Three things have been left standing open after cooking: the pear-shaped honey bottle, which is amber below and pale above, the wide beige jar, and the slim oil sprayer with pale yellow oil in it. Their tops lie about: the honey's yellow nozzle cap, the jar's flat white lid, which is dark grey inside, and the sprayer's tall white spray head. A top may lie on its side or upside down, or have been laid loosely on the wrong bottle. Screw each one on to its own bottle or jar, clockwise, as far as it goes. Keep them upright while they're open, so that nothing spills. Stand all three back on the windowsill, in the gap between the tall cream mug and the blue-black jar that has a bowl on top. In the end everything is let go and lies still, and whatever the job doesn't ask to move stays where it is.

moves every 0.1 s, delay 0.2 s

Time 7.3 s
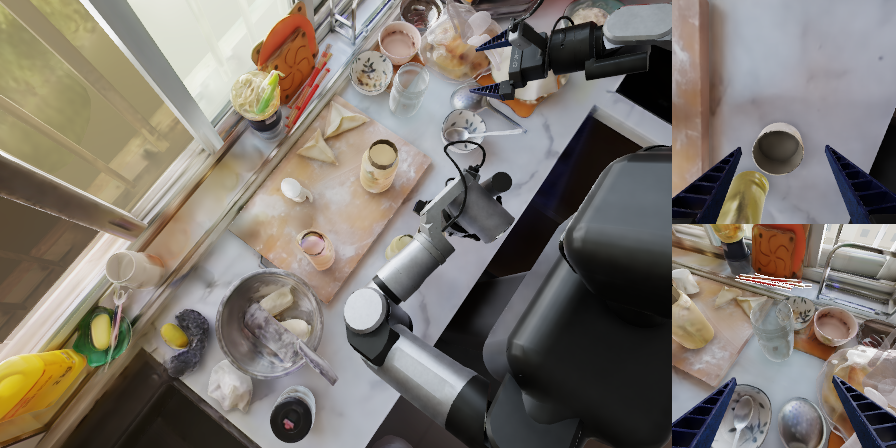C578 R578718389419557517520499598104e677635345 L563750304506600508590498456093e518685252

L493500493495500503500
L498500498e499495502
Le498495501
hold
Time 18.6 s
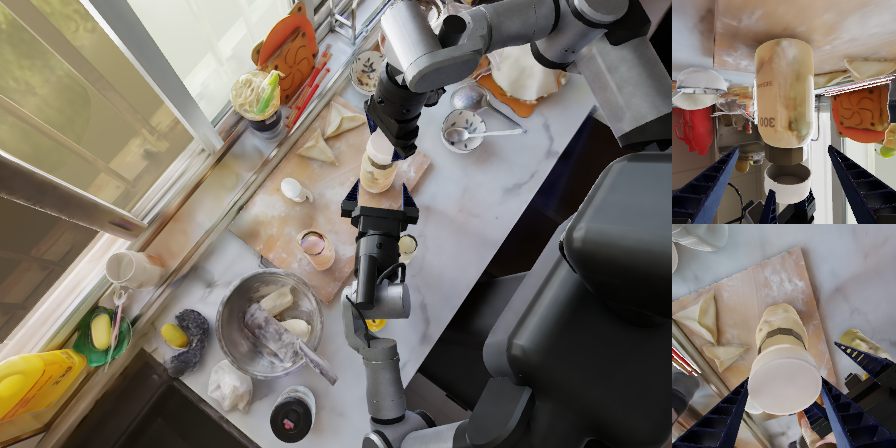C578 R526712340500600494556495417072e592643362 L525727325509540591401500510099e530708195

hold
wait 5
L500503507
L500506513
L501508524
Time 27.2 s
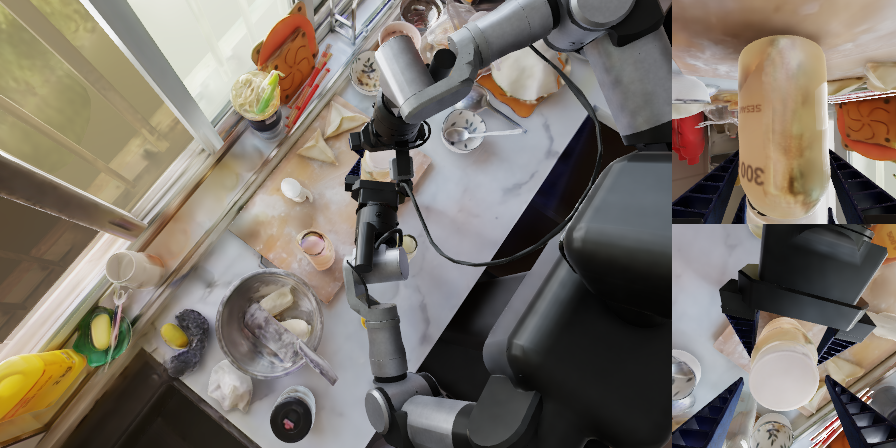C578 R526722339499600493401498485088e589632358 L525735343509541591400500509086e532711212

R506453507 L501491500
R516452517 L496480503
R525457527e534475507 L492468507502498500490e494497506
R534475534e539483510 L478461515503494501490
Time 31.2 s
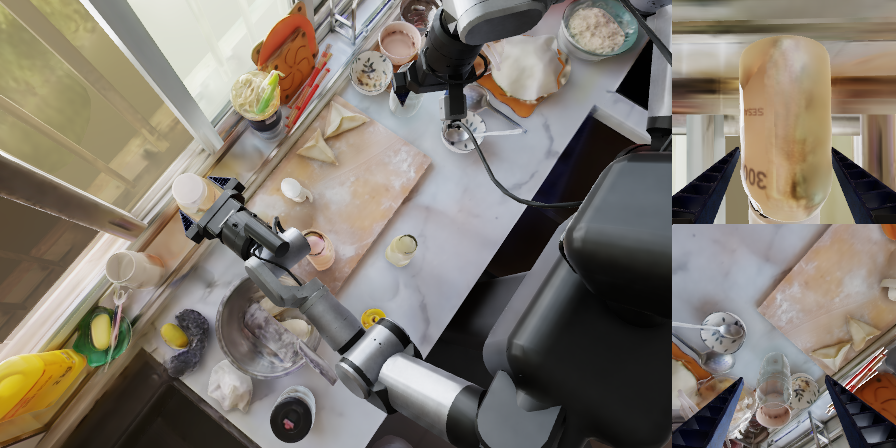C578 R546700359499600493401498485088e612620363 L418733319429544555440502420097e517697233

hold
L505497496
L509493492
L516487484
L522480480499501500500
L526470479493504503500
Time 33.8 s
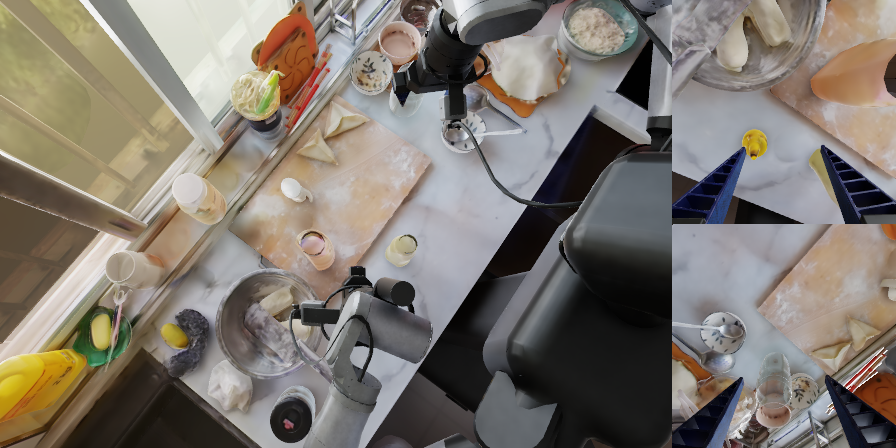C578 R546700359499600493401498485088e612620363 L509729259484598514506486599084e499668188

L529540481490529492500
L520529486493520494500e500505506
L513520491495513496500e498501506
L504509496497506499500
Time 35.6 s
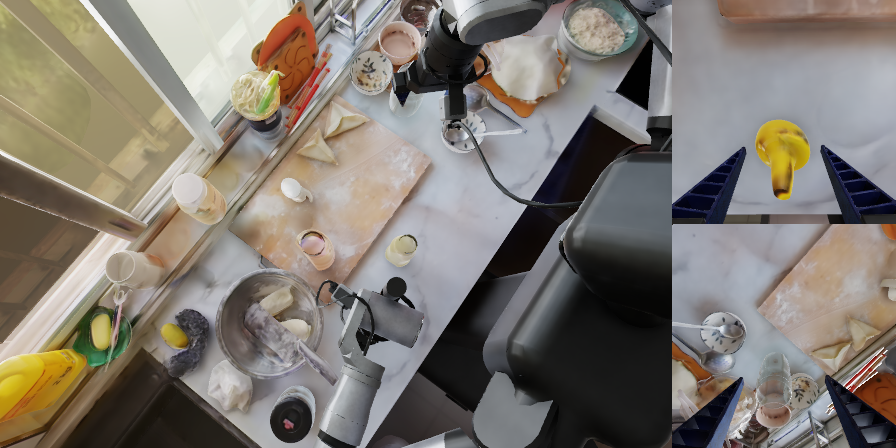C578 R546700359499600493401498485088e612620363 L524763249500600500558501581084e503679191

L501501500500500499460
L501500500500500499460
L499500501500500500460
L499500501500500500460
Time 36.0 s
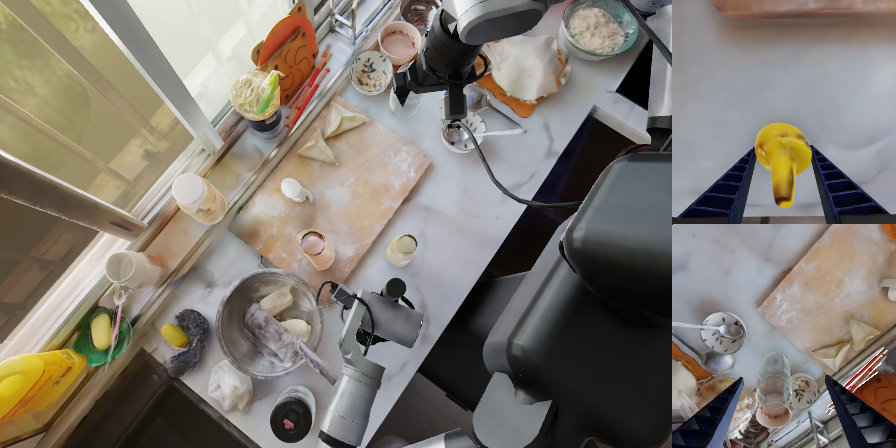C578 R546700359499600493401498485088e612620363 L524763249500600500558500581059e503680190

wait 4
L500495500
L500489500
L499477501501499501490
L498467502501497501490
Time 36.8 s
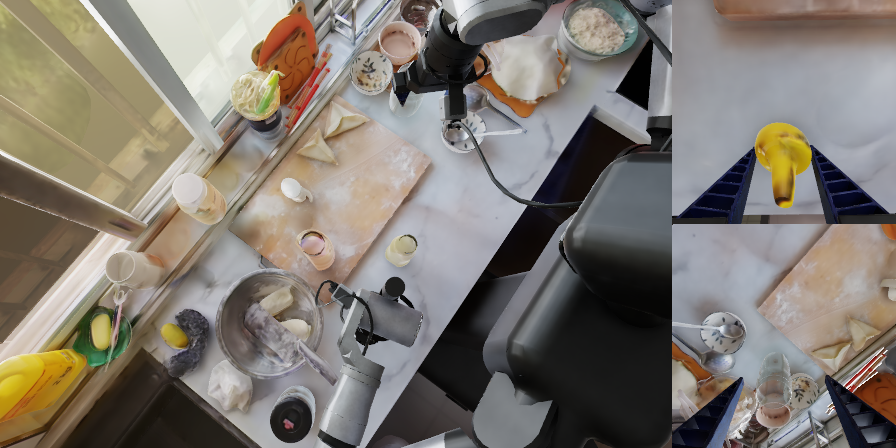C578 R546700359499600493401498485088e612620363 L524762250500600500558500581059e502679191

L495455505500493500490
L492448508500490500490
L486444515501486502490
L483442518501483502490
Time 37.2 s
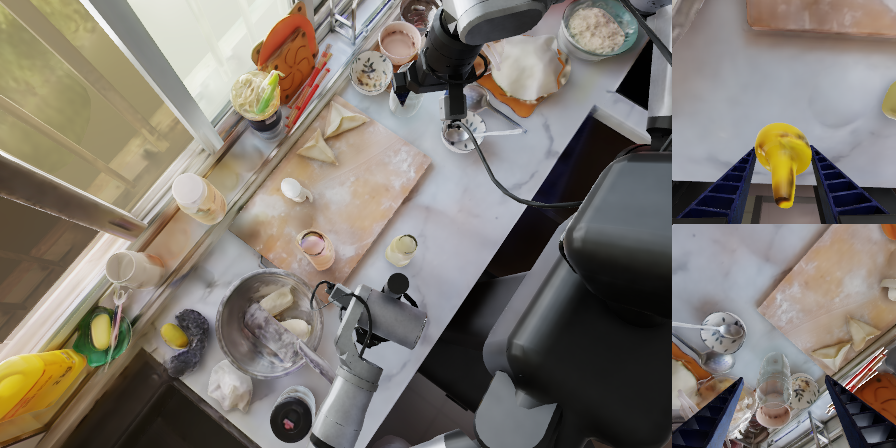C578 R546700359499600493401498485088e612620363 L523746250501600499551500586059e499672192

L477444524501483501490e487463519
L472448528501482501490e488461522
L467456534500481502490
L465462537500481501490
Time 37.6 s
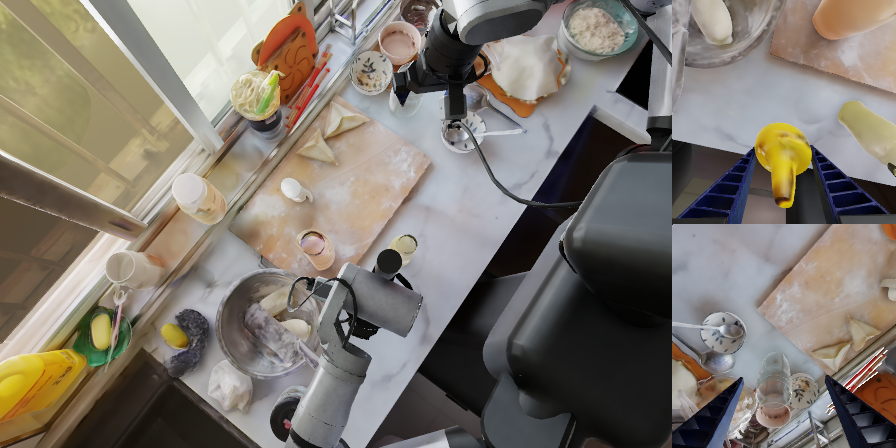C578 R546700359499600493401498485088e612620363 L516723258501600499529500596059e494661199

L462472541500481500490
L459480544500480501490e499479536
L463493539500482500490e501480533
L466499535500484500490
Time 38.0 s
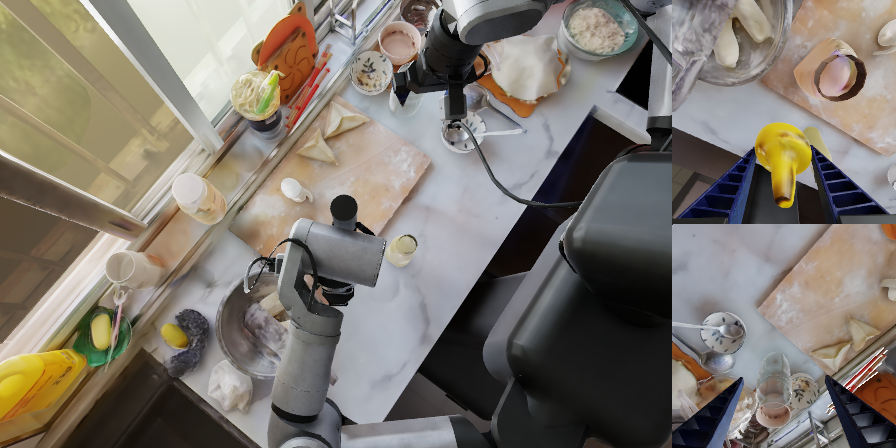C578 R546700359499600493401498485088e612620363 L501709274500600499502501600059e492653212

L476504524499489500490
L484505516499493500490
L491504507500496500490e501492506
L497502502e500491500
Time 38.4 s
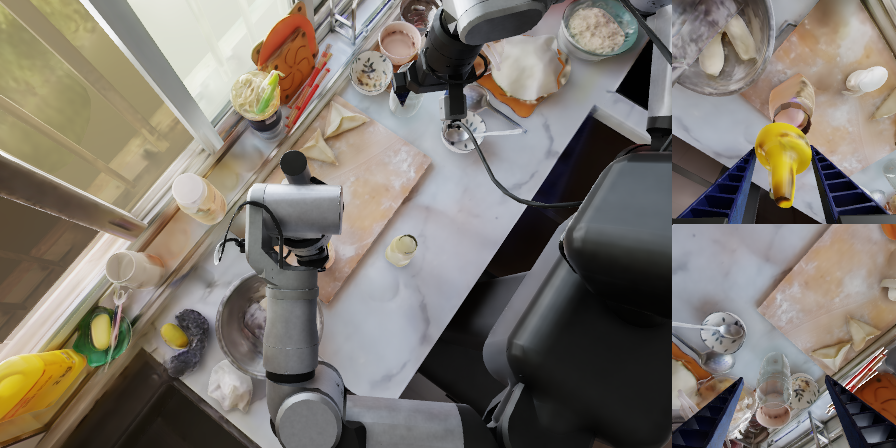C578 R546700359499600493401498485088e612620363 L488709288500600499481501598059e493648224

L497500498
hold
hold
hold
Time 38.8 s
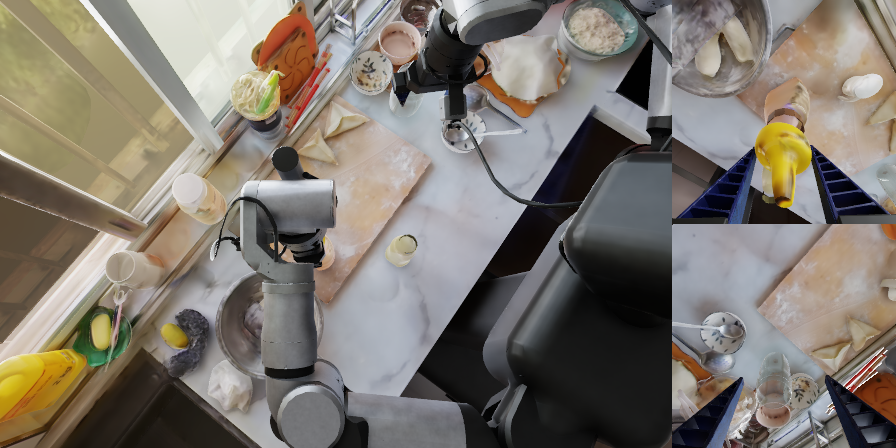C578 R546700359499600493401498485088e612620363 L488709288500600499480501598059e493647225

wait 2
L501503500
L501506501
L500512500499500499490
L501516500e500498501
L500513500499500499505e500494500
L498507499
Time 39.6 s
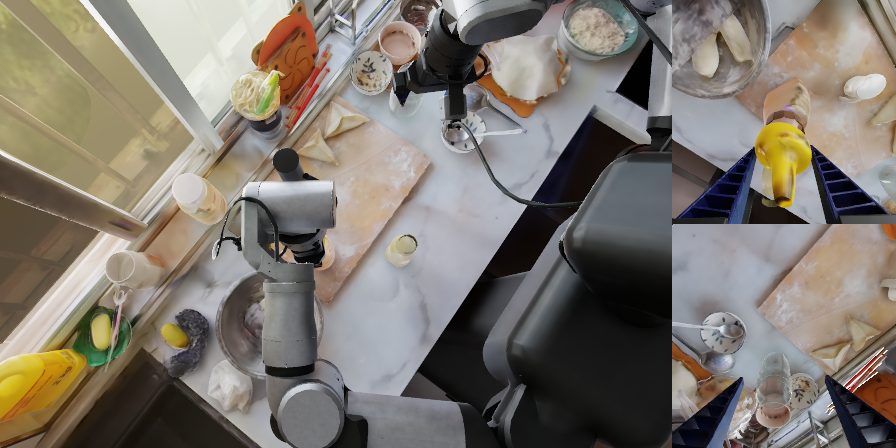C578 R546700359499600493401498485088e612620363 L488714289502600499480501598059e493647225

L498506500
L499506500
L500508500
L500510500
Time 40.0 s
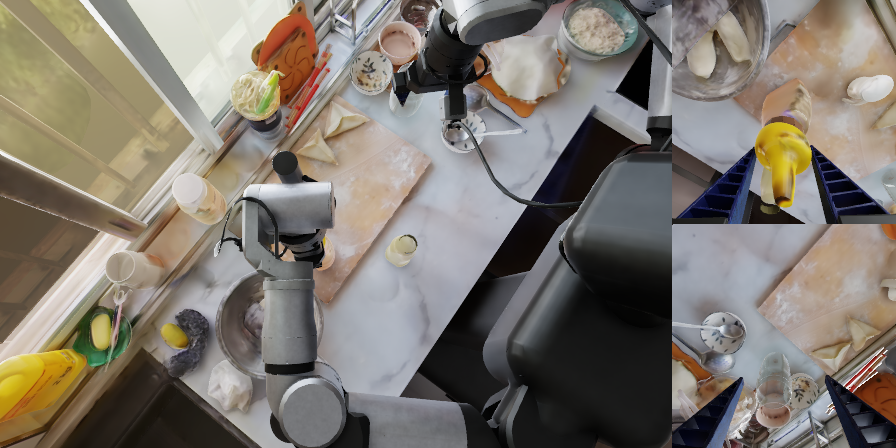C578 R546700359499600493401498485088e612620363 L488716289501600499481502598059e493646225

L500509499500500500490e500497499
L500507499e500495499
L499502499
hold
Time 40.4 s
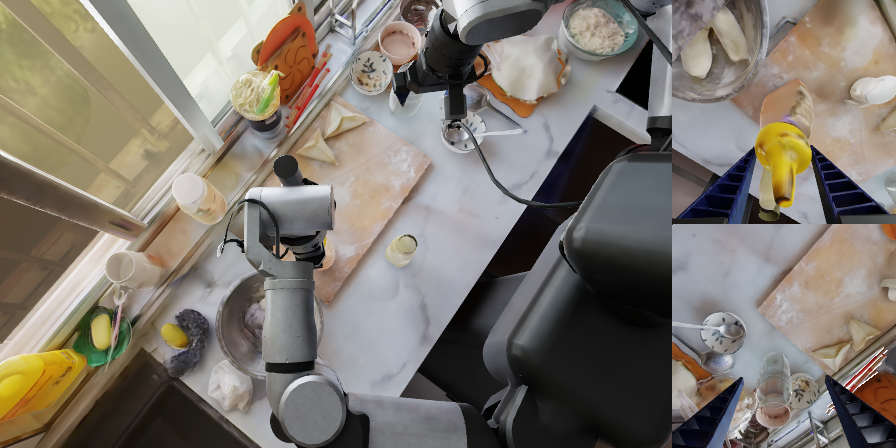C578 R546700359499600493401498485088e612620363 L488719289502600499480501598059e493647225

hold
hold
L500500500500500500530
L500500500500500500530
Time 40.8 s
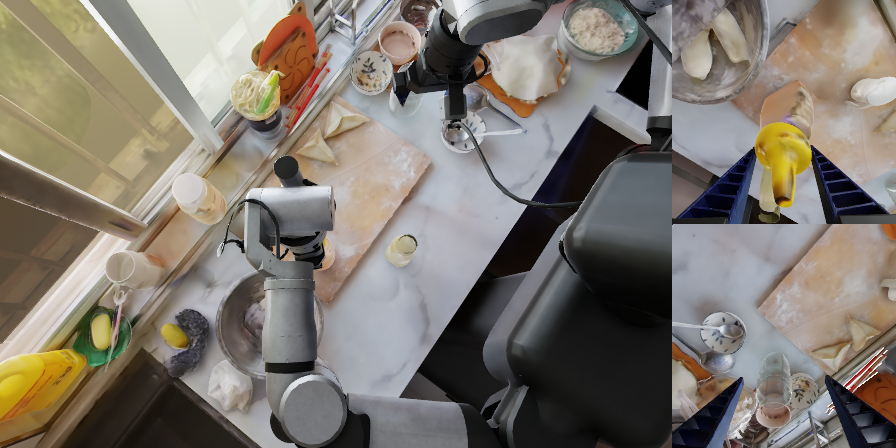C578 R546700359499600493401498485088e612620363 L488719289501600499481501598059e493646225

L500500500500500500520
hold
hold
hold
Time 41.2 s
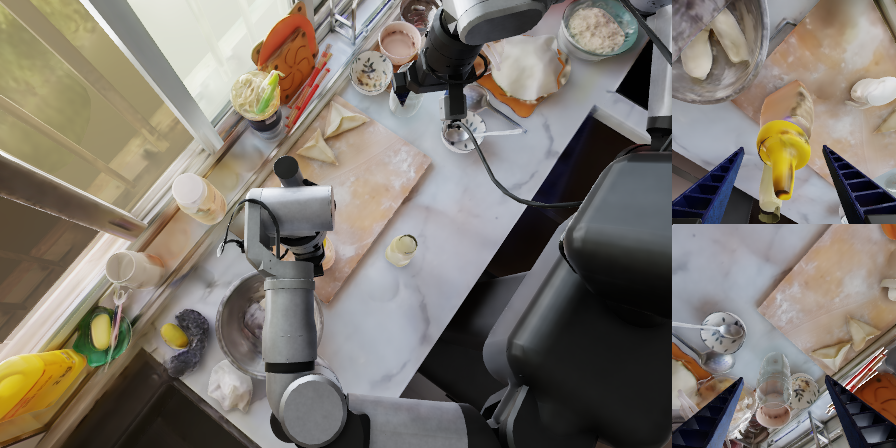C578 R546700359499600493401498485088e612620363 L488719289501600499481501598088e493646225

hold
L499495500
L498490499500499500500
L493484498502494501505
L488481496504491502505
L483483492508484504509
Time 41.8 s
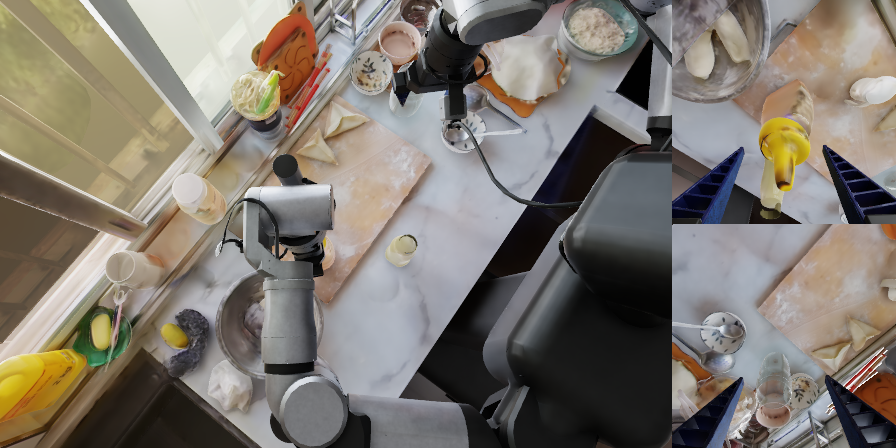C578 R546700359499600493401498485088e612620363 L487717288501600499479501598089e493645223

L481485489512476505507
L484494481515471505508
L489500478518467505505
L498509475520467502500
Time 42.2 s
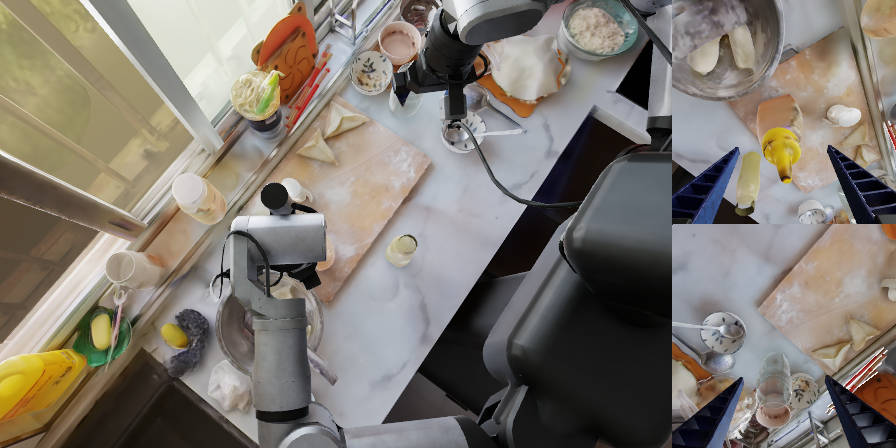C578 R546700359499600493401498485088e612620363 L479710284493599513451486586099e493641210

L506513476521468500500
L515519479522468497500
L521521484524469496500
L527524490525470493500
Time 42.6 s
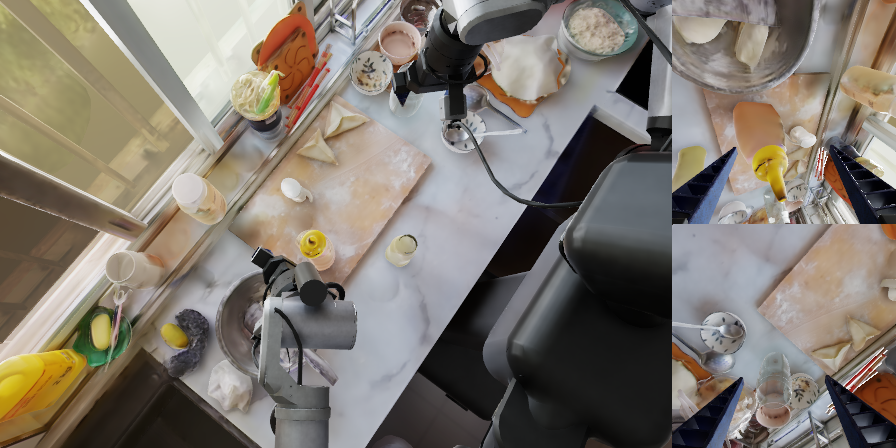C578 R546700359499600493401498485088e612620363 L477713275475589538414461534103e499639183

L531524496529470491500e512520476
L535524504534469488500e510540480
L539522511539467485500e514569479
L539518517540468482500e534601473
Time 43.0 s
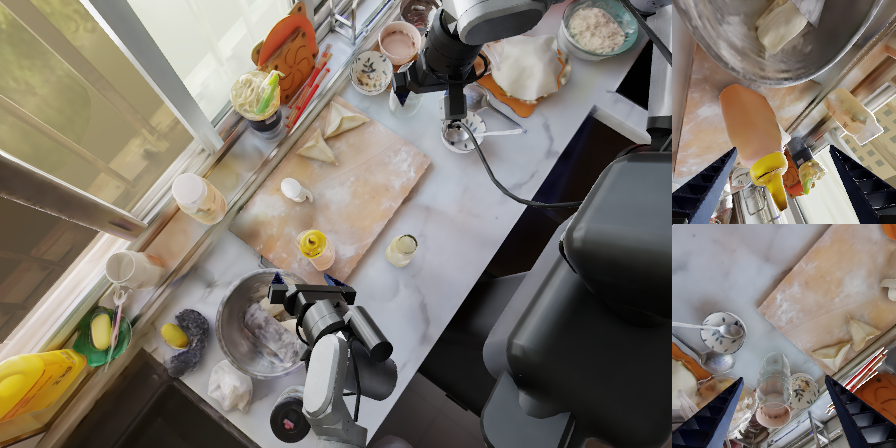C578 R546700359499600493401498485088e612620363 L482720272464578551408461495103e504643173

L534514518540469481500e559619471
L519508509532474485500e565598475
L506507499520480490500e559565484
L501507497506491495500
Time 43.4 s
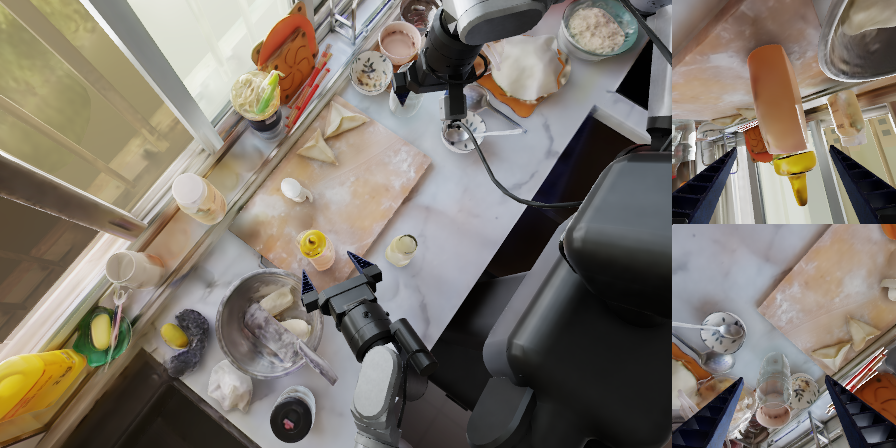C578 R546700359499600493401498485088e612620363 L495725280455555570414494450103e515672167

L499502499
L497500499
L498500499
L498500499
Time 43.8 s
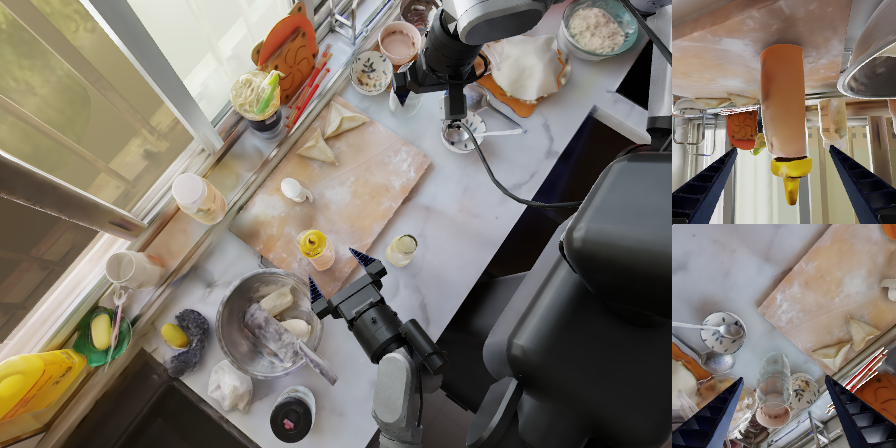C578 R546700359499600493401498485088e612620363 L496727280453554570417500444103e525685164

L498500499
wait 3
L496505504
L493508509
L489513518e508523514
L485517524e512530520
L482516522
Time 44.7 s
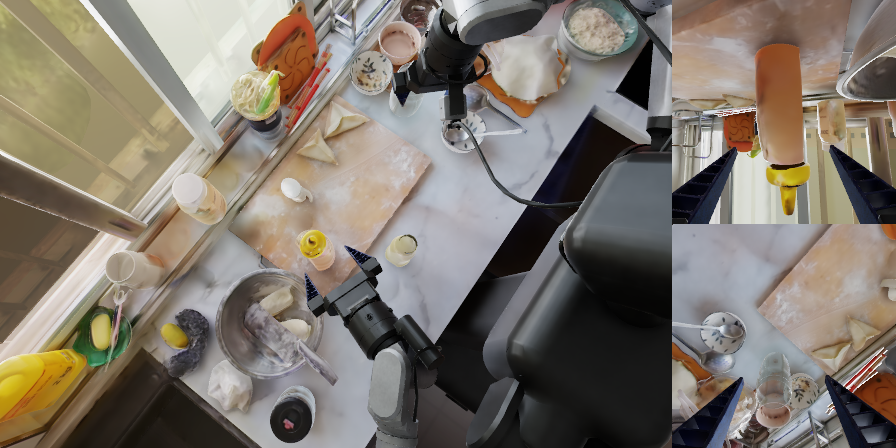C578 R546700359499600493401498485088e612620363 L493729282452554569418500443103e525687166

L484514520
L491510515e509517514
L496505510e514516509
L498502503501500500460
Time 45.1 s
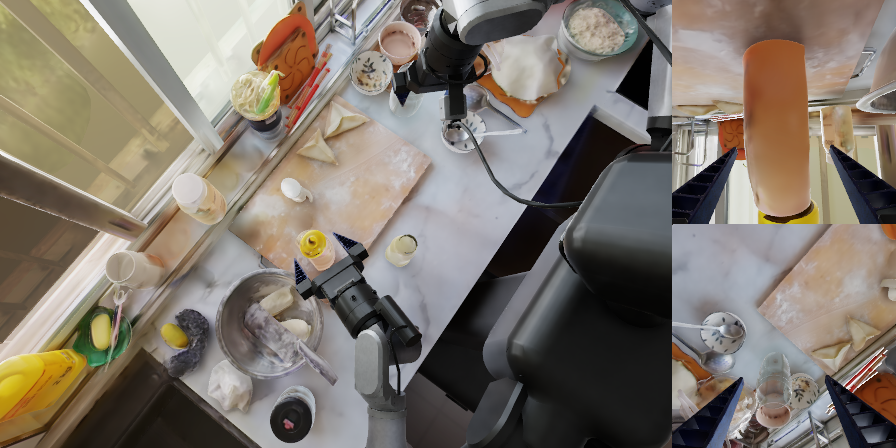C578 R546700359499600493401498485088e612620363 L487736291452554569417499444103e527696174

L499500501501500500460
L500500501500500500460
L500499501500500500460
L501499501500500500460
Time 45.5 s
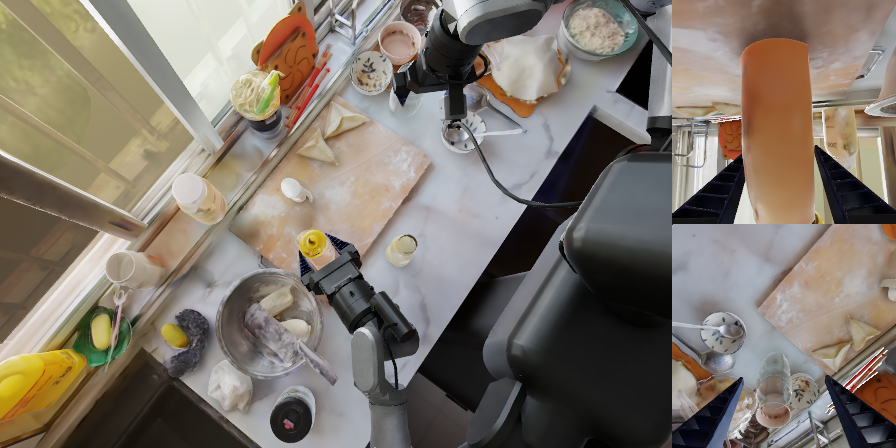C578 R546700359499600493401498485088e612620363 L486737292452553570418500443064e530699176

L501500501501501500460
L501500501501501500460
hold
hold
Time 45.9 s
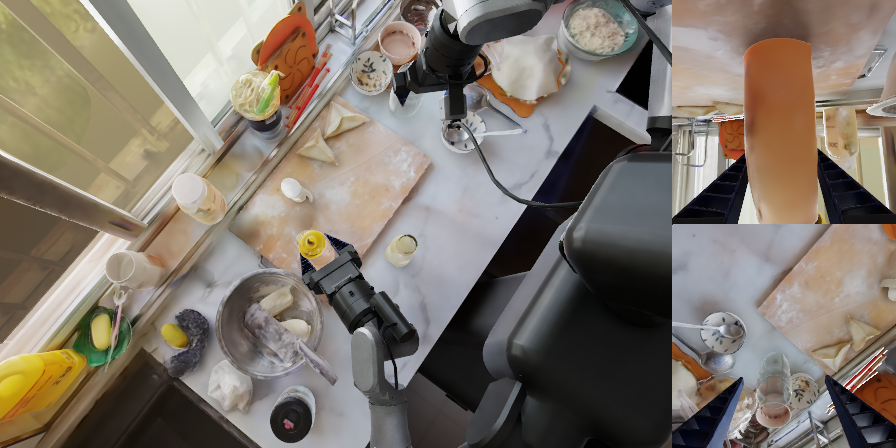C578 R546700359499600493401498485088e612620363 L486737292452553570417500444064e530699176

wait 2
R494501493500491501500 L502496502500502500490
R487503485501482501500 L504492505500504500490
R476505471502467502493 L514488516500513500490
R468506461502455502493 L522486526501521501490
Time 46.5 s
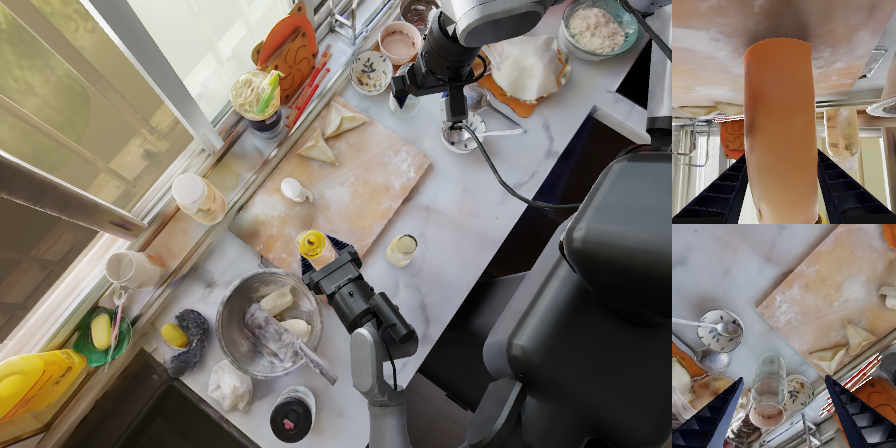C578 R544701357499600493403497475088e610620362 L487737292454554571416500445064e528698176

R465506457501452502493 L526489532501525502490e466477510
R464506459501452503500 L529496534500528501490e463474518
R463506459502452502500 L523501528501523500490
R463506458502452502500 L514506520501516501490
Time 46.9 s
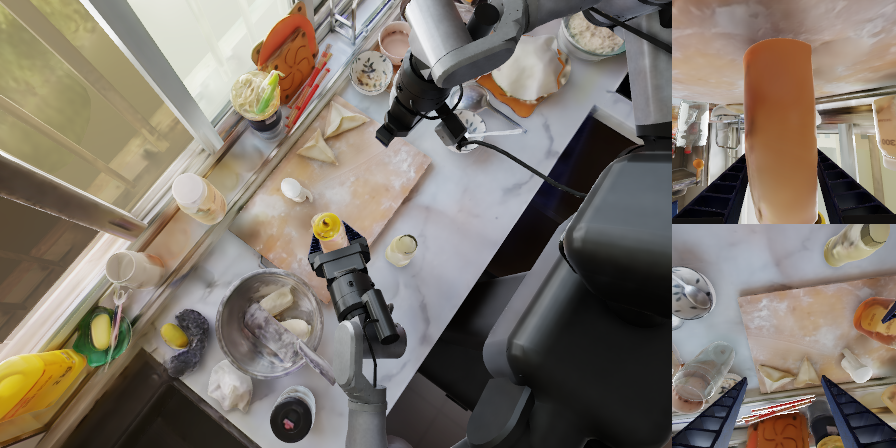C578 R529704339500600496448496415079e595622357 L499733305484554583402501480064e515689179

R464505458501452501500 L509509511500509501490
R464506459501452501500 L502508505500503501490
R464506460501454501500 L501505502
R465506460501455500500 L501502502
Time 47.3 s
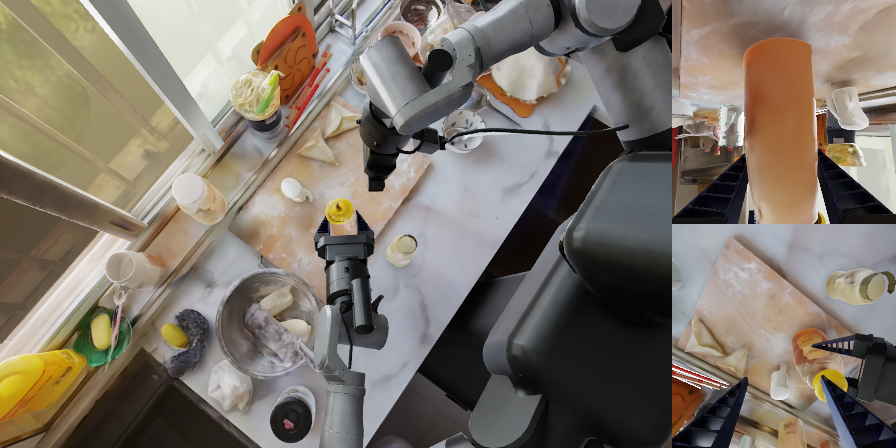C578 R514706320500600498521498402079e579627347 L503737310495554584400500494063e507683185

R472503470501466500500
R480502481501478501500
R490500493501490501500e493497486
R497499499e498494494
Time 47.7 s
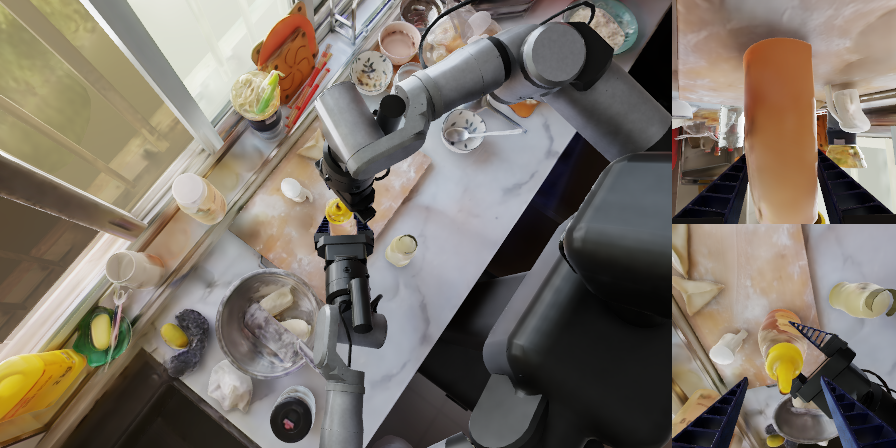C578 R503708307500600500569500427079e567632334 L503737310495553585400500494063e507683185

R498499503
hold
hold
hold
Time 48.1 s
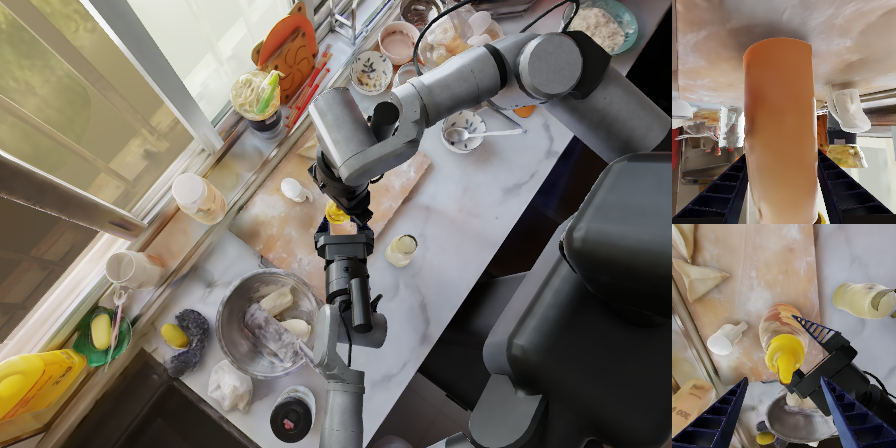C578 R502708306500600501570500428079e565631332 L503737310495553585400500494063e507683185

hold
R500504501
R500508500
R501516500
R501522500
R502523500
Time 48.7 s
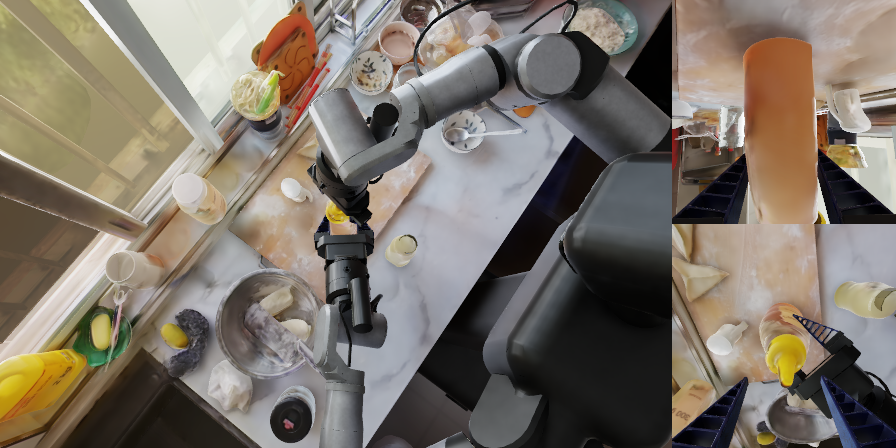C578 R501711306499600500570501428079e565632332 L503737310495553585400500494063e507684185

R502520500e498503498
R501514500e499499497
R501508501
R501503500500500500460
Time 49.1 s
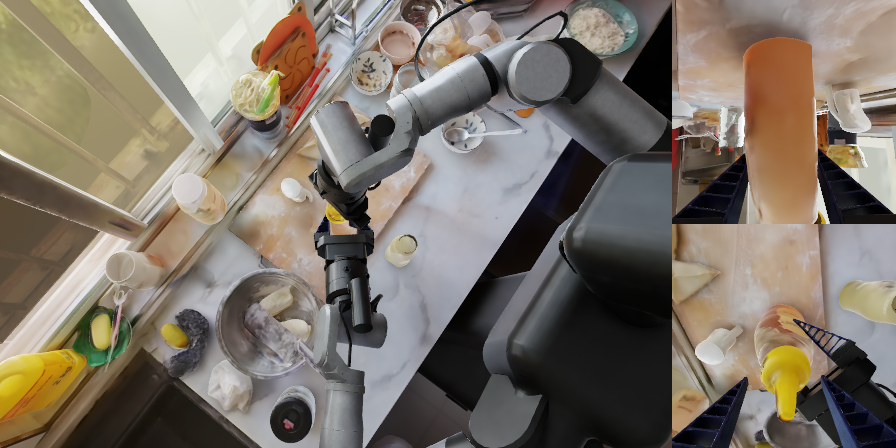C578 R502719307500600500570500428079e565635332 L503737310495553585400500494063e507684185

R501501500500500500460
R501501500500500500460
R500501501500500500460
R500501501500500500460
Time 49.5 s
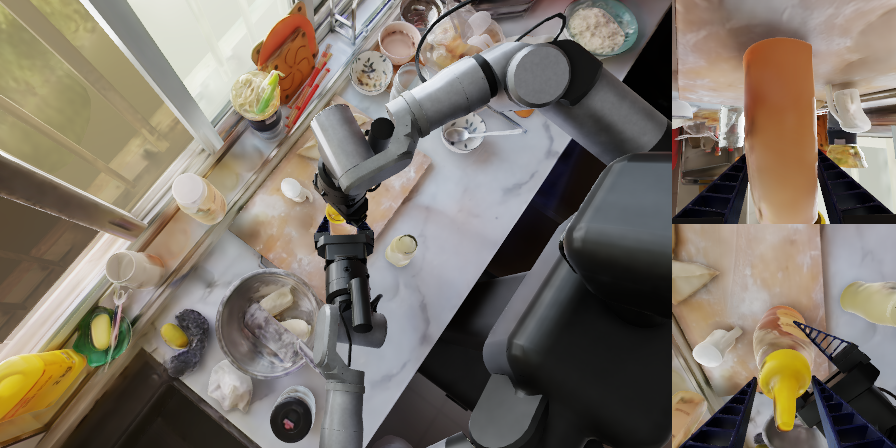C578 R502720306500600500570500428060e564634332 L503737310495553585400500494063e507684185

R500501501500500500460
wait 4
R500500500500520500490
R499499500500540500490
R500500500500544500490
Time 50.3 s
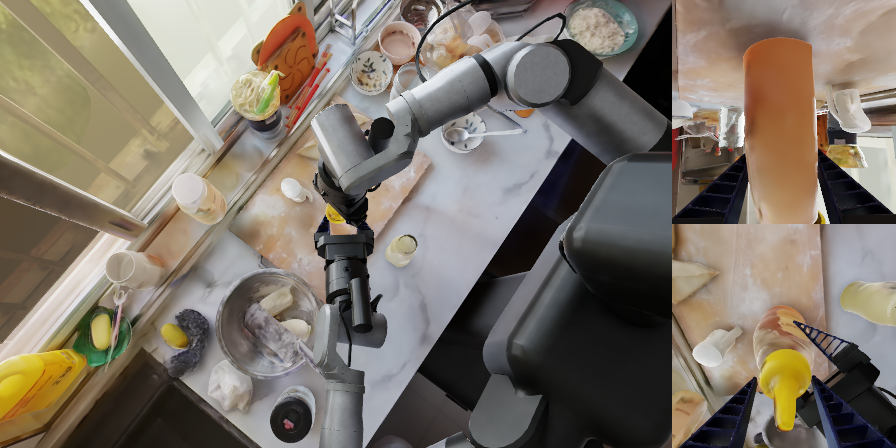C578 R502720306500600500564500424060e565634332 L503737310495553585400500494063e507684185

R500500499500545500490
R500499499500545500490
R500499499500544500490
R500499499500544500490e497501495
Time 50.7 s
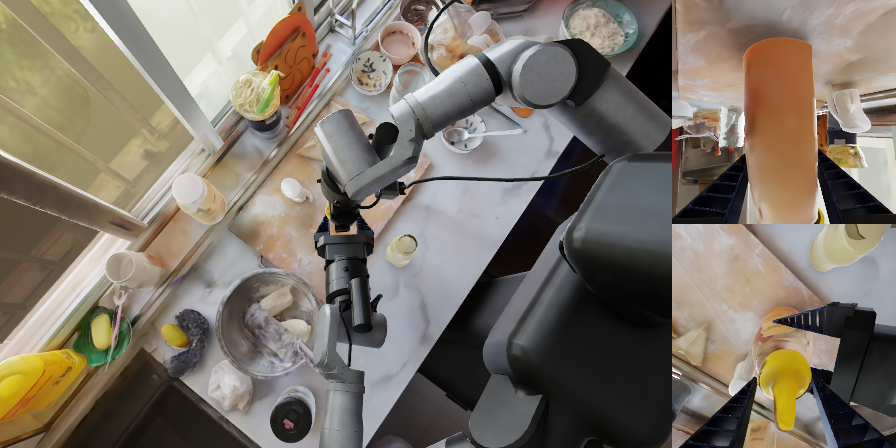C578 R502720307500600500501500400060e565631331 L503737310495553585400500494063e507684185

R499499498500544500490e496504495
R499499498500535500490
R499499498500526500490
R499499498500521500490
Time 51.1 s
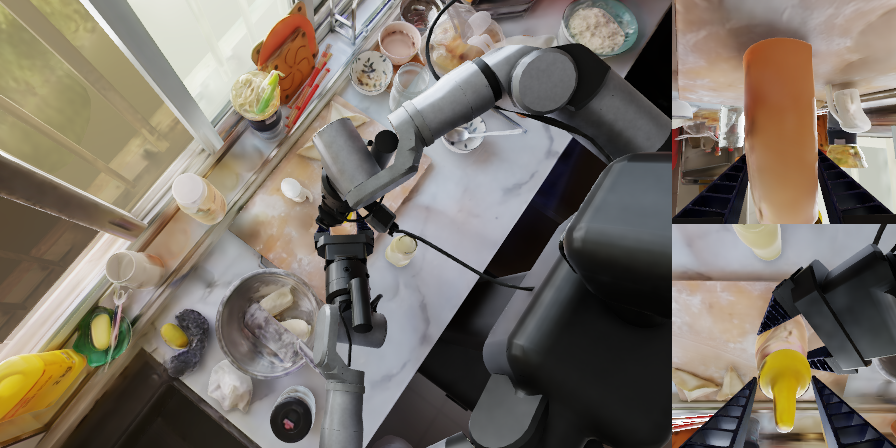C578 R502720307500600500439500421060e564631329 L503737310495553585400500494063e507684185

R499499498500518500490
R500497499500513500490
R500495498499509500490e500502501
R500495497499505500490e500502501
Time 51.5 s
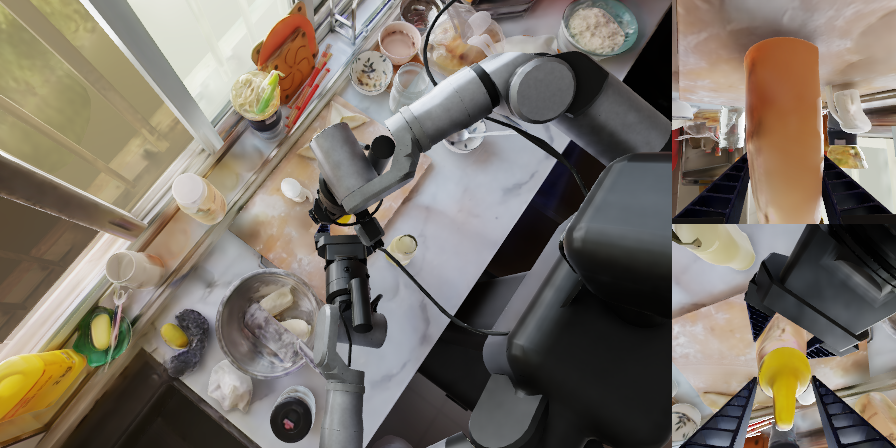C578 R502720307500600501417500444059e563630326 L503737310495553585400500495062e507684185

R499496498
R498497499
R498497498
R498496498
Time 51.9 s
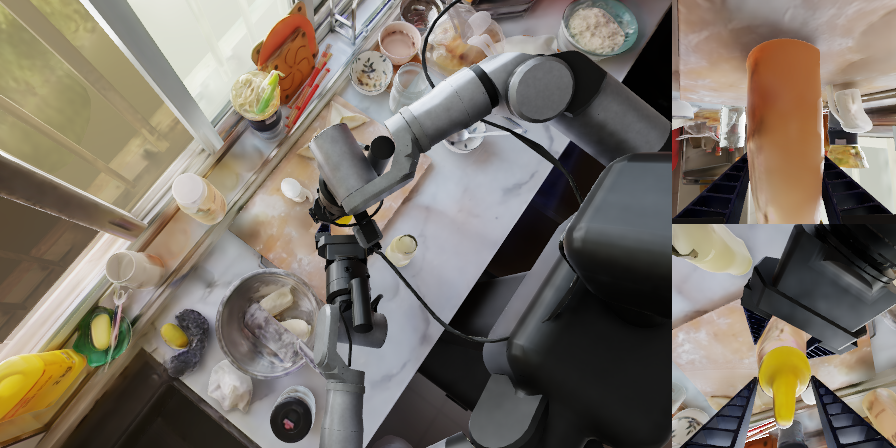C578 R502719307501600500415501447058e563631327 L503737310496553585400500495062e507684185

R498496499
R498497499
R498497499
R498497499
R498498499
R498498499
R499498499
hold
L500502499
L500502499
L500502499
R499500500500505500490 L500502499
R499500500500510500490 L500502498
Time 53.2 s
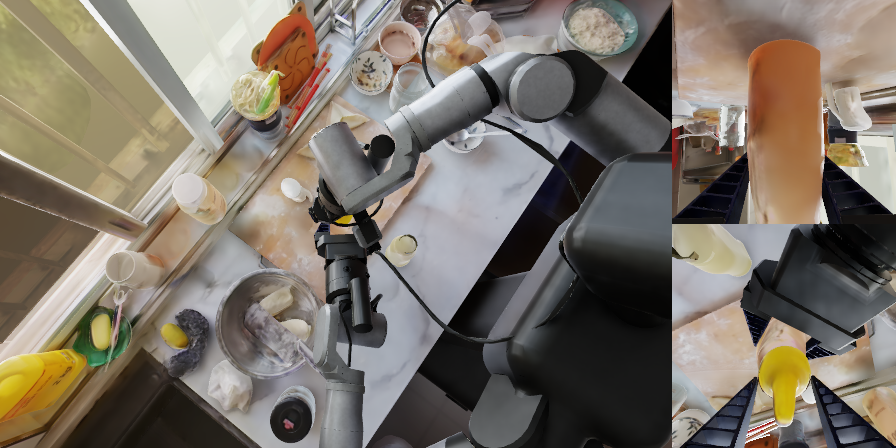C578 R502719306501600500415501448058e563631326 L503736311495552585400500495062e507683185

R499500501500511500490 L501502498
R499501504501511500490 L501502499
R499501504501507500490 L502502499
R499501505 L502502499
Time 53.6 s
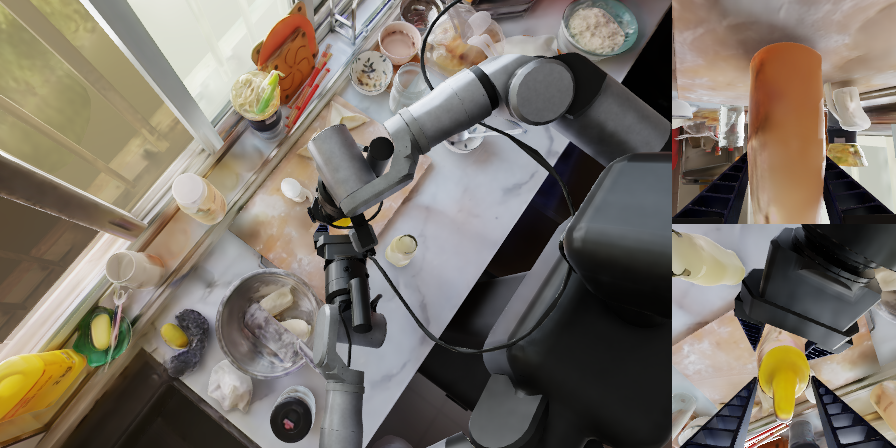C578 R502718305501600499409500458059e563631326 L503736310495552585400499495064e507683185

R500501505 L502502499
R500501504 L502502499
R500501504 L502502499
R500501505 L502502499
R500501504 L502502499
R500501504 L502502499
R500501503 L502502499
R500501503 L502502499
R500501502 L501502499
L501502499
L501502499
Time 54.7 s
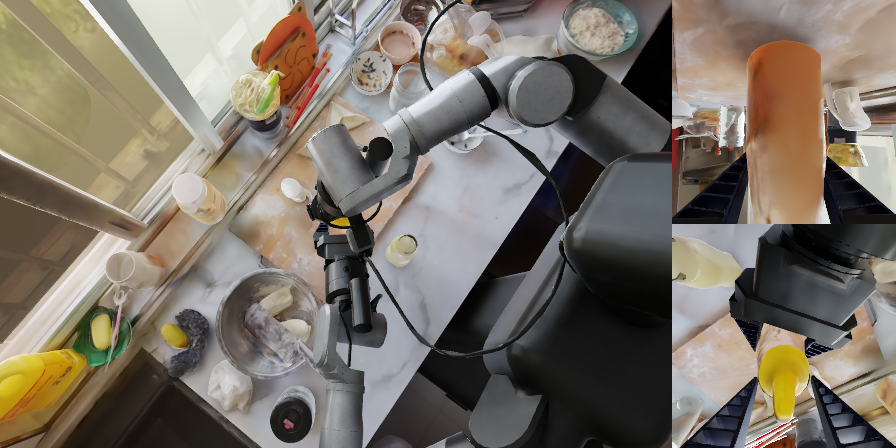C578 R502718306501600500408500462058e563630325 L503736311495552585400500495064e507683185

R500501501500500500520 L501502499
R500501501500500500519 L501502499
R501501499500499500515
R505504494
R505503496
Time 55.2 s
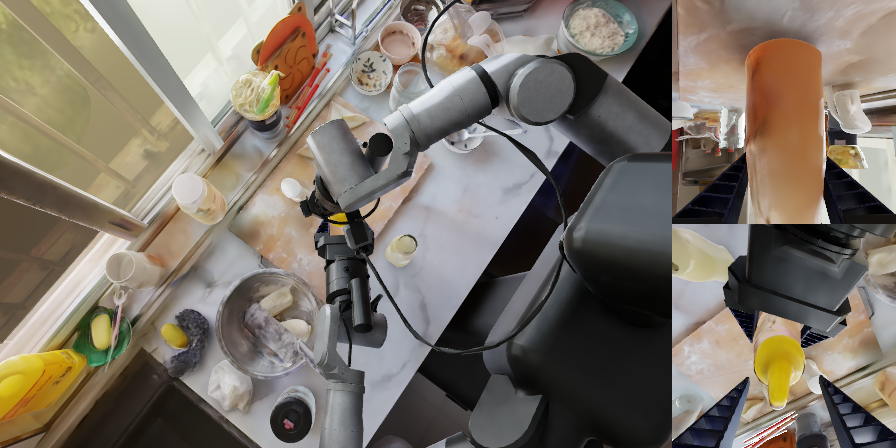C578 R500717307499600500407499463076e563630326 L503737310495553585400500495064e507684185

R503502498
R502501499
R501493500
R501486500
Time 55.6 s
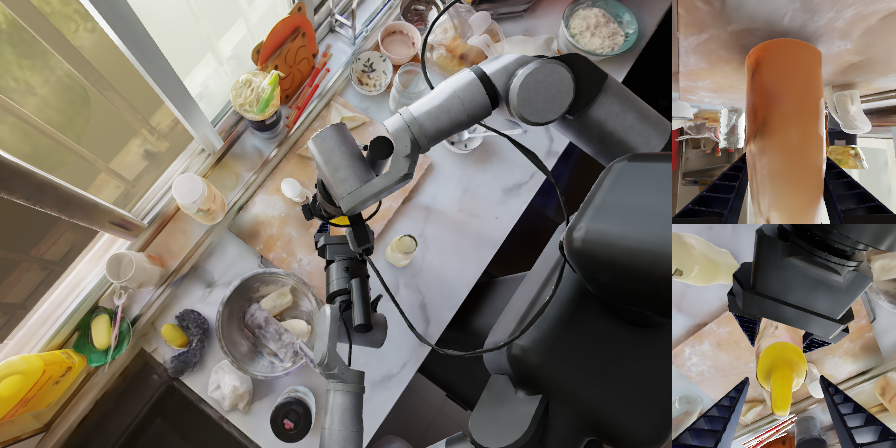C578 R501718306500600500408500462076e563630326 L503737310495553585400500494064e507684185

R502471503
R505461506
R514461517 L500495500
R523466526 L500491500
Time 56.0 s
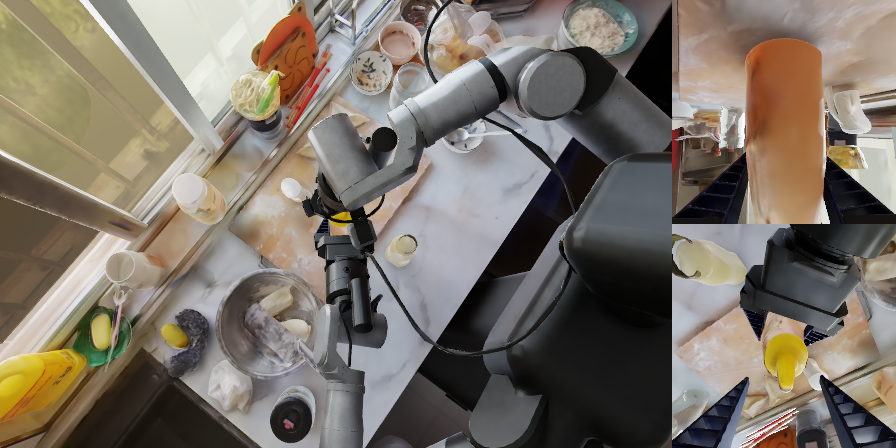C578 R503708308500600500407500462076e566625329 L503737310495553585400500494064e507683185

R534477537 L499481501
R540485542 L499471503
R543495546e542497544 L499463506503501502490
R543500546e544503541 L500461505502501501490
